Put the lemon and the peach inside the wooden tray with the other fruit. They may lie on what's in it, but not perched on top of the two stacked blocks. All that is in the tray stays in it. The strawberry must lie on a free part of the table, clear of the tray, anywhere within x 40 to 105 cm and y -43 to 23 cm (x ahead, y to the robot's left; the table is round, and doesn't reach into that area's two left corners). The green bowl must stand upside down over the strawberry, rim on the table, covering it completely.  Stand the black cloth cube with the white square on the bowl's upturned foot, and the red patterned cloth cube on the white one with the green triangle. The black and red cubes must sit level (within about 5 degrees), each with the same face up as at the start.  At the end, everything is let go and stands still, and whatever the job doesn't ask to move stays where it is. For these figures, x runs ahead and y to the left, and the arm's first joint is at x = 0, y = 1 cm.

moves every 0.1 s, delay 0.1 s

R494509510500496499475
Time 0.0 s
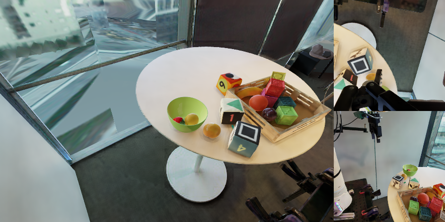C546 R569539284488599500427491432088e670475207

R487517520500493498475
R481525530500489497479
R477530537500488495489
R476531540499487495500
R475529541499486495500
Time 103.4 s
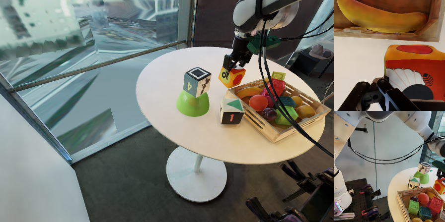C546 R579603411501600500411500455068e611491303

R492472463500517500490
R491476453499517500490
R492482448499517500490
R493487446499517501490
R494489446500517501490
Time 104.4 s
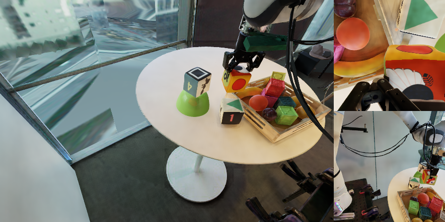C546 R572591386501600499401500490068e612475285

R495493464502511501490
R496495466502511501490
R497497466502511501490
R497498469501510501490
R498497475501508501490
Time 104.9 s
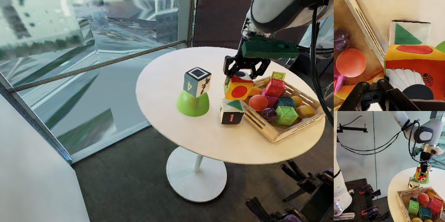C546 R569590371501600499400501507068e615469276

R499501482502506500490
R500504489502504500490
R500507492502503500490
R500508495
R499508496501502501490
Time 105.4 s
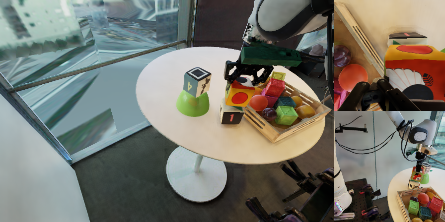C546 R569591365501600499401501513068e617467272

R499507496
R498507496501502501490
R497505498
R497503499
R497501501
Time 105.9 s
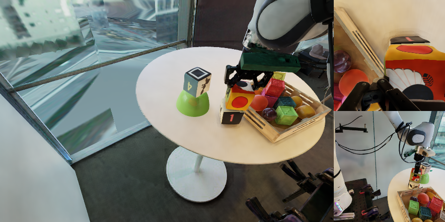C546 R569594363501600499401501515068e617467272

R497500502
R497500502
R497500502
R497500501
R498500500
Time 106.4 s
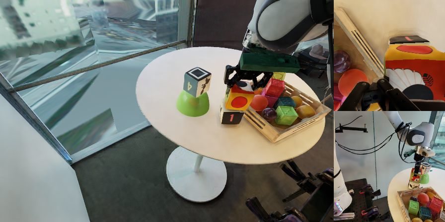C546 R569594363501600500401501515068e617467272

hold
hold
hold
R499500499500500500520
R499500499500500500520
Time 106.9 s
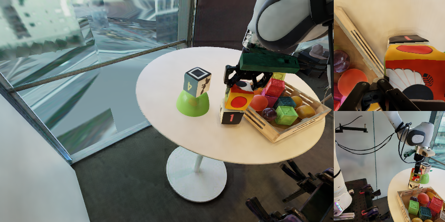C546 R569594363501600500401501515068e617467272

R499500499500500500520
R499500500500500500513
hold
hold
hold
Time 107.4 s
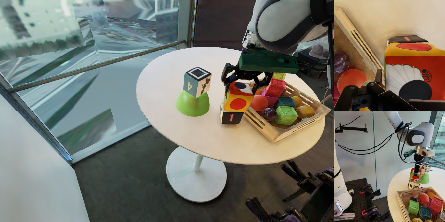C546 R568594363501600500401501515087e617467271

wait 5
R500488500
R500476500
R502458498
R504444494
R512438485
R519437477
R526444468
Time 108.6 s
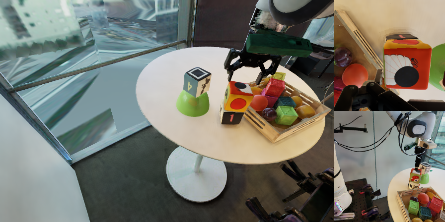C546 R567579361498600501401498516087e623464266

R530451461
R530463461
R527471464
R521482474
R515491484
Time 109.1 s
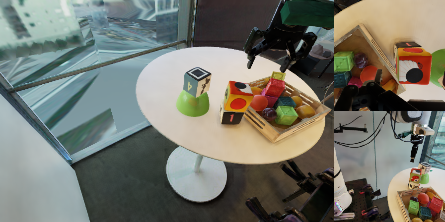C546 R574563351498600500401498516087e635460253

R511497491500500497500
R509501495499500496500
R509501497499500496500
R508500498500499496500
R506499499
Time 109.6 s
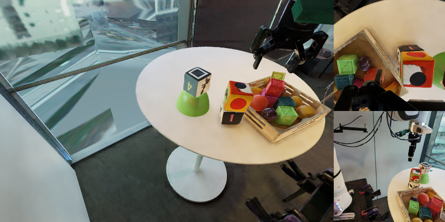C546 R576562348498600500401498516087e638459250

R504499499
R502498499
R501498500
hold
hold
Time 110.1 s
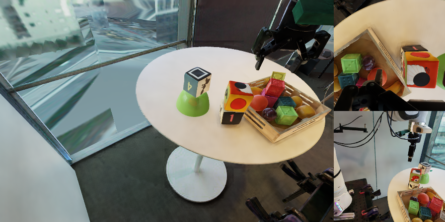C546 R577562348501600500401501515087e638459250

hold
hold
hold
hold
hold
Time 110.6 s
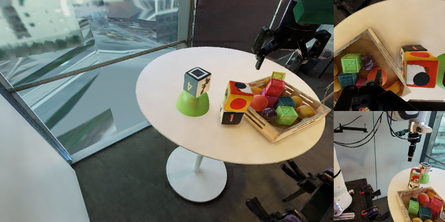C546 R577561348501600500401500515087e638459249

hold
hold
hold
hold
hold
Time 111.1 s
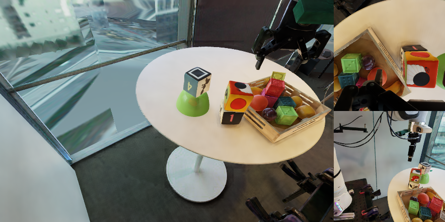C546 R577561348501600500401500515087e638459249

hold
hold
hold
hold
hold
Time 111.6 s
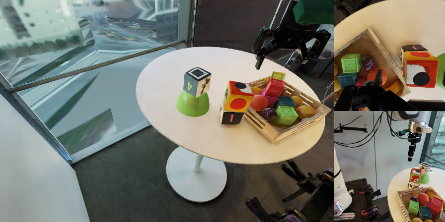C546 R577561348500600500401500515087e638459249

done
